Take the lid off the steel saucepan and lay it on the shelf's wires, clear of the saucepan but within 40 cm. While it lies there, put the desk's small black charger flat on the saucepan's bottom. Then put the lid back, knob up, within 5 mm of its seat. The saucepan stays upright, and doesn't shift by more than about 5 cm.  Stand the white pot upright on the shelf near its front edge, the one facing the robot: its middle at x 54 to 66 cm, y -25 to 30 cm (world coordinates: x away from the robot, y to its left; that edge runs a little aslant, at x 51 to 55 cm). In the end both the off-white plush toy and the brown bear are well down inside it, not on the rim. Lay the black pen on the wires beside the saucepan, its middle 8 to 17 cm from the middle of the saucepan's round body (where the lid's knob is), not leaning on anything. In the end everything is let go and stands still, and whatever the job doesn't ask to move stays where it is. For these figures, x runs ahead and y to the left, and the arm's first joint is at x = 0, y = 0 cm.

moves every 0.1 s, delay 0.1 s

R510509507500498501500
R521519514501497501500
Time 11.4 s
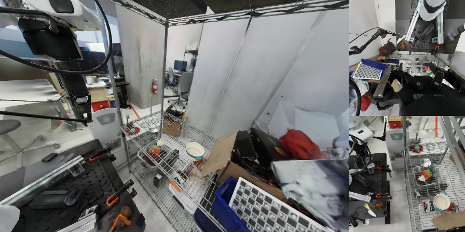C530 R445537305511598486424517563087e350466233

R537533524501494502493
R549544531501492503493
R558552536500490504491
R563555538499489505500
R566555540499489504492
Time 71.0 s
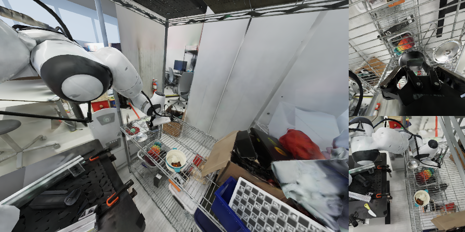C530 R470636419486597517418498442048e436511317

R506509508
R506509508
R506509507
R505509507
R504507505
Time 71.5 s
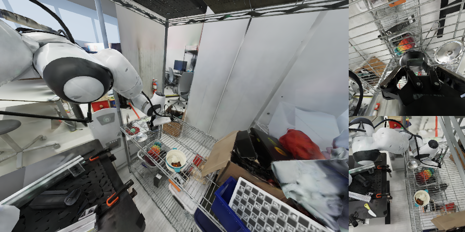C530 R471637420487598517419499442048e436512318

R503503503
R502500501
R501498500
R500497499
R499498498
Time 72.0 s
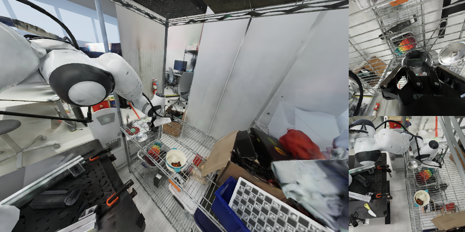C530 R472639421488598518419501441048e436515319

R498498498
R498499497
R498499497
R498499497
R498499497
R498499497
R498499497499500500514
R498499498499500500507
R499498498499500500507
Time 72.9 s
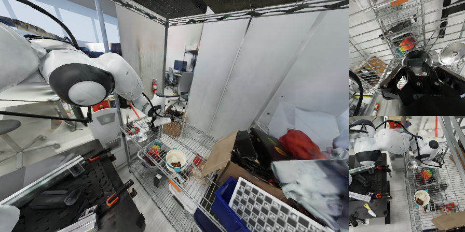C530 R472639421488598518419501441051e436515319

R499498498
R499498498
R499498498
R499498498
hold
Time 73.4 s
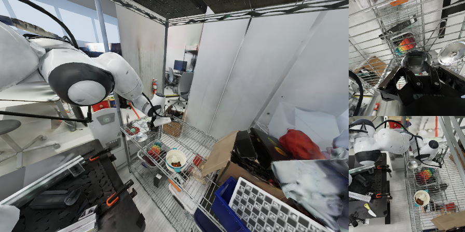C530 R472639421488598518419501441055e436514319

hold
hold
R501491500
R501480500
R499463499
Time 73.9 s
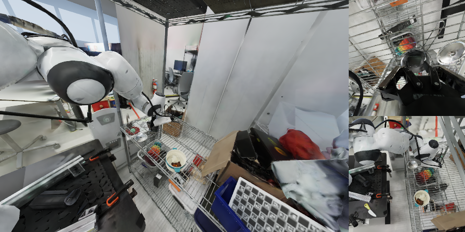C530 R472638421487598517420500441055e436514319

R497450497
R488450488498501499500
R479455480497502499500
R464470464494501497494
R454484452491501496494
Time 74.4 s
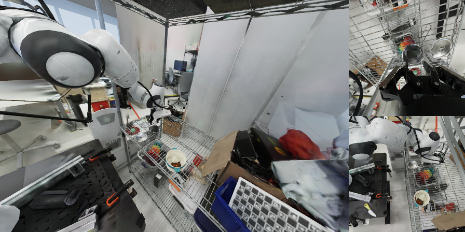C530 R470623419490598515420501440054e432501316

R449499446490501494492
R448508446490501492500
R458521456493501492500
R467531467496501494500
R481535481499501496500
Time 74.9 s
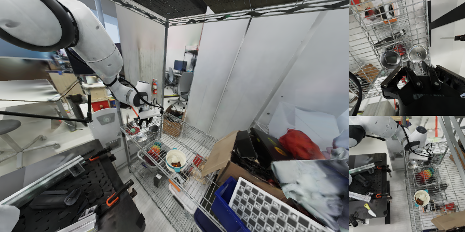C530 R453624401496600500420497440045e423488313

R491536492502501497500
R498525502503501498500
R501517509504501499500
R501510512504501499500
R501506514504500499500
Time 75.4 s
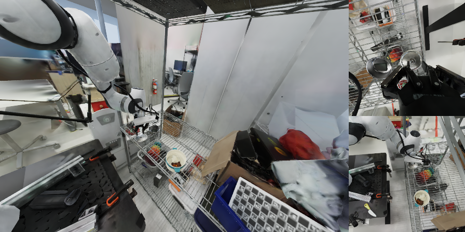C530 R449632394499600497420497440045e422488315

R501506514504500499500
R500506514504500499500
R500506512503501500500
R500506508
R502504506
